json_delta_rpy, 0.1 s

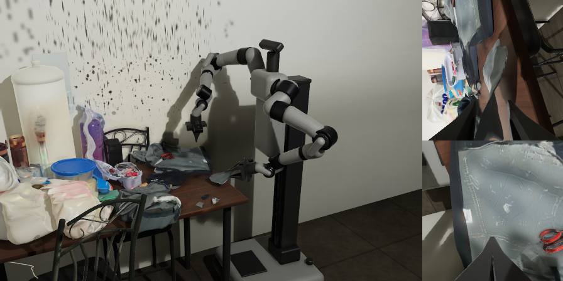R 322 -153 161, 0 0 -100, 98 -17 0, 0. L 218 58 49, 78 -53 -33, -28 19 -94, 31. Camera 911 1702 867, -32 -88 -34, -94 34 0

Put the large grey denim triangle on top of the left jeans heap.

{"left": {"grip": 0.23}}
